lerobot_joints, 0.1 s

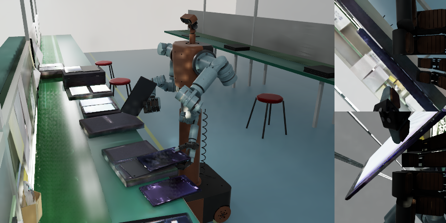R joints 100 -105 40 98 18 -58 -12, 347 22 213, 47 42 78, 10 -90 42, 7, tips -72 -81 100, -70 -102 106, -42 -97 93, -14 -82 62, 5 -92 52. L joints -143 -74 36 91 -26 -98 -94, 335 474 42, 92 -22 32, 37 28 -88, 55, tips -75 74 109, -81 136 115, -59 152 113, -12 83 63, 8 92 53. Torso joints 137. Base. Camera 974 1878 858, -37 -86 -34, -92 39 0
{"right_j1.pos": 100.1, "right_j2.pos": -104.7, "right_j3.pos": 40.2, "right_j4.pos": 97.6, "right_j5.pos": 17.8, "right_j6.pos": -58.3, "right_j7.pos": -11.9, "right_grip.pos": 4, "right_thumb_x.pos": -72.4, "right_thumb_y.pos": -81.3, "right_thumb_z.pos": 100.0, "right_index_x.pos": -70.3, "right_index_y.pos": -102.4, "right_index_z.pos": 106.1, "right_middle_x.pos": -42.5, "right_middle_y.pos": -97.4, "right_middle_z.pos": 92.5, "right_ring_x.pos": -14.2, "right_ring_y.pos": -81.8, "right_ring_z.pos": 61.9, "right_little_x.pos": 5.4, "right_little_y.pos": -91.6, "right_little_z.pos": 51.9, "left_j1.pos": -143.1, "left_j2.pos": -74.4, "left_j3.pos": 35.5, "left_j4.pos": 91.1, "left_j5.pos": -25.6, "left_j6.pos": -98.2, "left_j7.pos": -93.6, "left_grip.pos": 37, "left_thumb_x.pos": -75.2, "left_thumb_y.pos": 73.6, "left_thumb_z.pos": 108.7, "left_index_x.pos": -80.9, "left_index_y.pos": 136.2, "left_index_z.pos": 114.5, "left_middle_x.pos": -59.3, "left_middle_y.pos": 151.6, "left_middle_z.pos": 113.3, "left_ring_x.pos": -12.2, "left_ring_y.pos": 83.3, "left_ring_z.pos": 62.7, "left_little_x.pos": 8.3, "left_little_y.pos": 91.7, "left_little_z.pos": 52.8, "t1.pos": 137.3, "forward.pos": 0.0, "left.pos": 0.0, "turn_left.pos": 0.0}

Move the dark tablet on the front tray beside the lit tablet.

{"right_j1.pos": 100.1, "right_j2.pos": -104.7, "right_j3.pos": 40.2, "right_j4.pos": 97.6, "right_j5.pos": 17.8, "right_j6.pos": -58.3, "right_j7.pos": -11.9, "right_grip.pos": 0, "right_thumb_x.pos": -72.1, "right_thumb_y.pos": -81.4, "right_thumb_z.pos": 99.9, "right_index_x.pos": -70.3, "right_index_y.pos": -102.5, "right_index_z.pos": 106.2, "right_middle_x.pos": -42.4, "right_middle_y.pos": -97.2, "right_middle_z.pos": 92.4, "right_ring_x.pos": -14.2, "right_ring_y.pos": -81.6, "right_ring_z.pos": 61.6, "right_little_x.pos": 5.4, "right_little_y.pos": -91.6, "right_little_z.pos": 51.9, "left_j1.pos": -142.9, "left_j2.pos": -74.4, "left_j3.pos": 35.6, "left_j4.pos": 91.3, "left_j5.pos": -25.4, "left_j6.pos": -98.8, "left_j7.pos": -94.3, "left_grip.pos": 40, "left_thumb_x.pos": -75.2, "left_thumb_y.pos": 73.7, "left_thumb_z.pos": 108.6, "left_index_x.pos": -80.7, "left_index_y.pos": 135.8, "left_index_z.pos": 114.5, "left_middle_x.pos": -59.1, "left_middle_y.pos": 151.2, "left_middle_z.pos": 113.3, "left_ring_x.pos": -12.2, "left_ring_y.pos": 83.5, "left_ring_z.pos": 63.3, "left_little_x.pos": 8.3, "left_little_y.pos": 91.7, "left_little_z.pos": 52.8, "t1.pos": 137.3, "forward.pos": 0.0, "left.pos": 0.0, "turn_left.pos": 0.0}
